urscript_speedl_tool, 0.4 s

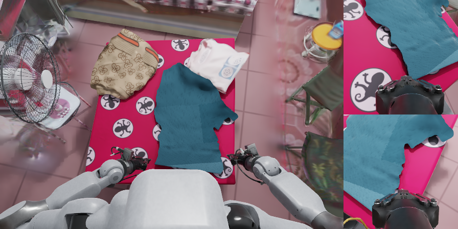R 291 1224 195, -32 89 31, 90 18 39, 0. L -118 1214 170, 46 84 28, 83 -29 -48, 0. Camera 1277, 0 94 33, 100 0 0

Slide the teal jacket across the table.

speedl(in_tool([0.000, 0.000, 0.000, 0.00, 0.00, 0.00]), a=5) # right
rq_move(255) # right
speedl(in_tool([-0.007, 0.003, 0.020, -0.02, -0.02, 0.01]), a=5) # left
rq_move(255) # left
